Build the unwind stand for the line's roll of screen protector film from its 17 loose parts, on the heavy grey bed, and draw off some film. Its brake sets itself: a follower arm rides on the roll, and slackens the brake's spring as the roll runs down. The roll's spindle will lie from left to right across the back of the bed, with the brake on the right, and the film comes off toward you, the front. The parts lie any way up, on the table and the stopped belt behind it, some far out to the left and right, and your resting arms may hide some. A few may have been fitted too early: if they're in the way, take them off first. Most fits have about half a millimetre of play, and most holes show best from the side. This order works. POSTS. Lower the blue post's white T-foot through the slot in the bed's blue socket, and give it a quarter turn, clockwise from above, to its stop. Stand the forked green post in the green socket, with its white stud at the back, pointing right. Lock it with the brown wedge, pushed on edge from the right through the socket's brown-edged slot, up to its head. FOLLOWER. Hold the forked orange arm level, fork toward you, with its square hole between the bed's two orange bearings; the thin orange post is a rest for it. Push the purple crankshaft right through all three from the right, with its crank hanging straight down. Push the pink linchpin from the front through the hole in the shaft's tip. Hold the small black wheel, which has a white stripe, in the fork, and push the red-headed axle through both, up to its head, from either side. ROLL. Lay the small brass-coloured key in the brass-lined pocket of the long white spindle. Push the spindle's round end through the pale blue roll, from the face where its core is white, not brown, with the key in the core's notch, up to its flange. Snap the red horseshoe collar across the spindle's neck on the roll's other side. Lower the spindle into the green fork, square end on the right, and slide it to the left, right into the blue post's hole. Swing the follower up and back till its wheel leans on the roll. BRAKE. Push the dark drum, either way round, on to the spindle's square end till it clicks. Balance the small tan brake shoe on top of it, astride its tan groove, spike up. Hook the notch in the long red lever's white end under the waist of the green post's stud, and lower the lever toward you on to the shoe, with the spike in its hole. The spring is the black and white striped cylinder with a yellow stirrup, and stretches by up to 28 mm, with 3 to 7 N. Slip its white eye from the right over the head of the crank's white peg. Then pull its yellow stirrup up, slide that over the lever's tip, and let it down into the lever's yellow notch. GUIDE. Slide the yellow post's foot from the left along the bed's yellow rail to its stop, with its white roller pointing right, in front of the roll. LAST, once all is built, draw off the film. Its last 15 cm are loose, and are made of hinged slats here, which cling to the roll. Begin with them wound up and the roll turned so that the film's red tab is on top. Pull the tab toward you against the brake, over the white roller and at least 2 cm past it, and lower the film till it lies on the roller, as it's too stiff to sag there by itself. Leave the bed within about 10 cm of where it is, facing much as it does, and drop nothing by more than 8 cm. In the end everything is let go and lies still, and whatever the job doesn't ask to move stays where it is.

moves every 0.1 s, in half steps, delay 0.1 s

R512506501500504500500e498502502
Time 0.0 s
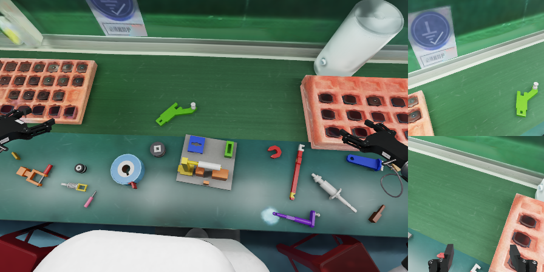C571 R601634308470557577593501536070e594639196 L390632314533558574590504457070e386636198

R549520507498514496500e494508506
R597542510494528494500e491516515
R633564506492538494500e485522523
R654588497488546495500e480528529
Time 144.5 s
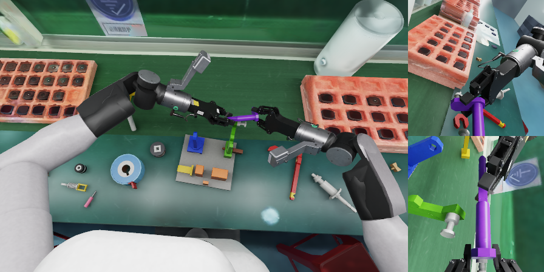C571 R539656329425536555493412548026e607628215 L523653321590541486508452412033e402617276

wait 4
L468480506
L436458510
L437430518502498502536
L459412513502498502536
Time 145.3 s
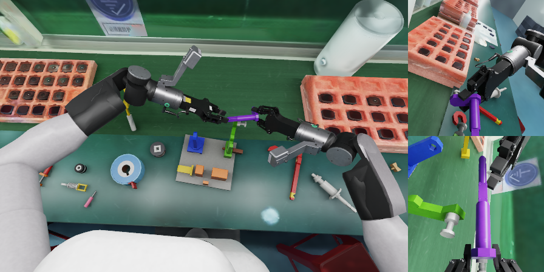C571 R539656329425536555493412548026e607628215 L516648322590541485507452413039e398614275

L484438505502500500525
L494478502502500500507
L498502498
hold
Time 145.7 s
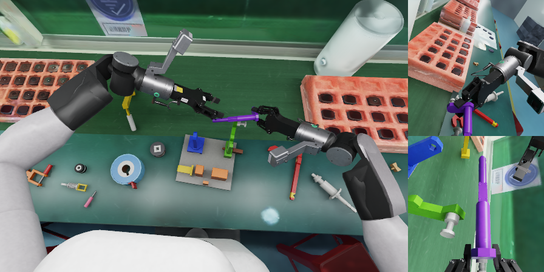C571 R539656329425536555493412548026e607628215 L513638323590541486508453412069e395610275

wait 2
L490502503500498500500e494502494
L464500506504494500500e475504478
L431500512510490497500e453506457
L399500514516486499500e434504434
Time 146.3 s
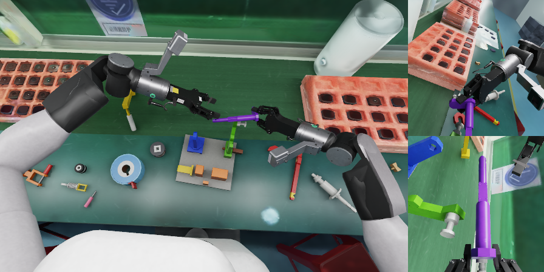C571 R539656329425536555493412548026e607628215 L508638324590541488509454411069e391610271

L374502510520482503500e423500415
L360502501524482507500e420488399
L355504487527486514500e423474390
L358504475527488522500e433460388
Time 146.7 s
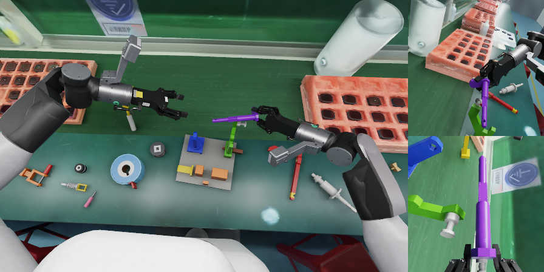C571 R539656329425536555493412548026e607628215 L483639325589545505520469407069e377609255

L372502466528492526500e445448393
L389502459524498529500e458442404
L411504459520500527500e471442422
L438502466515502523500e482452441
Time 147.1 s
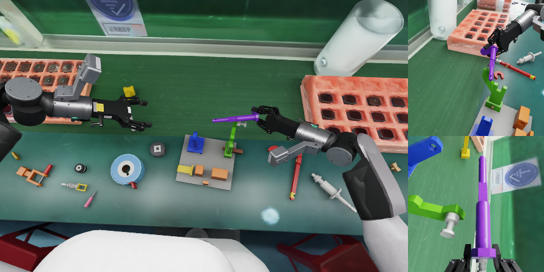C571 R539656329425536555493412548026e607628215 L459639318580558518528491404069e367600235

L462502476507502516500e492470466
L485500491502502506500e497488486
hold
hold
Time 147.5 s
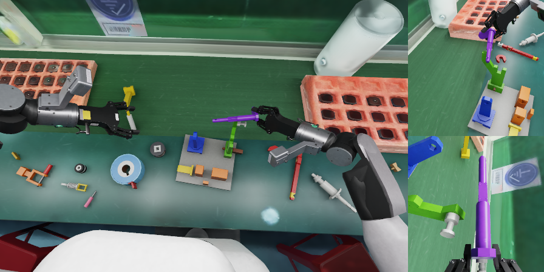C571 R539656329425536555493412548026e607628215 L452640314574564519527498404070e365594229

hold
hold
L496500504e500498498
L487504515506498500500e500500500
L470510530510498501500e500502500
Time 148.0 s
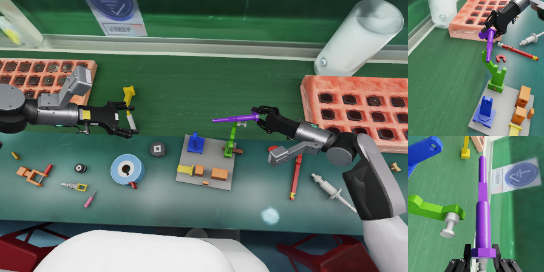C571 R539656329425536555493412548026e607628215 L452640315575563520527499404070e365594229

L450520541512498503500e500502502
L437528550514498505500e500504506
L423538553517498509500e500504506
L407546552517500511500e500506508
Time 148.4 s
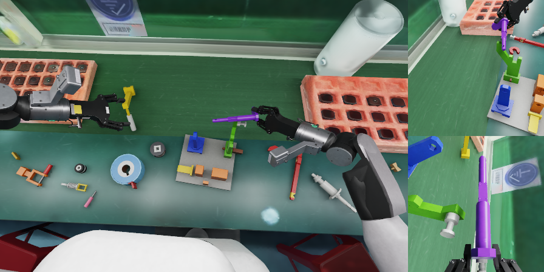C571 R539656329425536555493412548026e607628215 L441644323572563527527510404070e365594229

L393554547517502515500e502506508
L380564537515504519500e502506508
L371574522513506523500e502506508
L360582507512510527500e502506508
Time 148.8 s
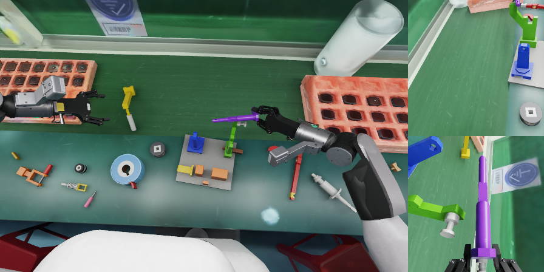C571 R539656329425536555493412548026e607628215 L419656331565568533521525406070e365596230

L355586487506514530500e503506510
L350588469500516532500e503504510
L349586451498518532500e503504510
L350580433494520532500e502504508
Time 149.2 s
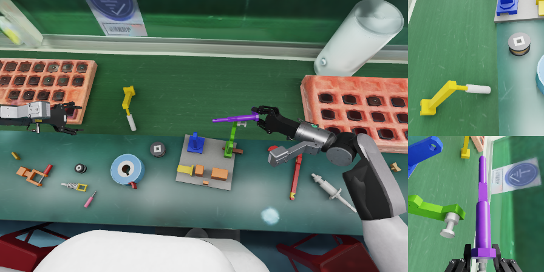C571 R539656329425536555493412548026e607628215 L390673327553580529503532405070e366597232

L353574417488520531500e502504508
L360562408484520529500e503504510
L368552402482520527500e502504508
L382538401479518523500e502504508
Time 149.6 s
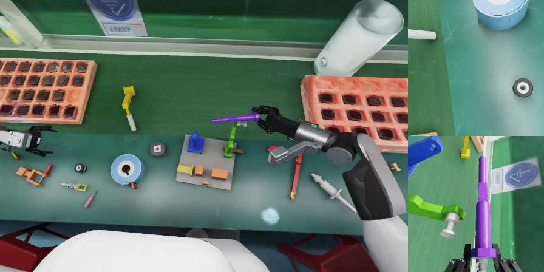C571 R539656329425536555493412548026e607628215 L361687309537592514481522404070e366597233

L396526404479516521500e502504506
L413516415483514517500e502502504
L431510428485512513500e502502506
L449506445487508509500e502502506
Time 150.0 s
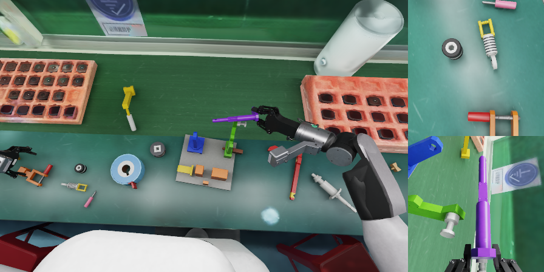C571 R539656329425536555493412548026e607628215 L340692290525597497467506406070e366598234

L472502472492504504500e502502506
L491502491e500500502
hold
hold
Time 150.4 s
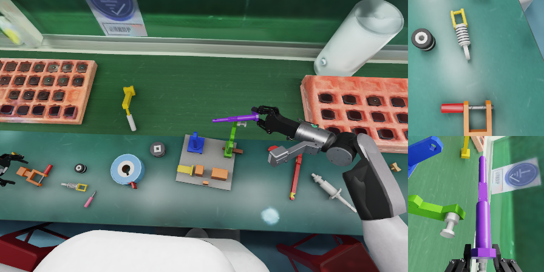C571 R539656329425536555493412548026e607628215 L335693284521597492465500406070e367598235

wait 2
L500504502e500504502
L500518506502502500500e504516506
L502536508e507532510
L508552500e510542507
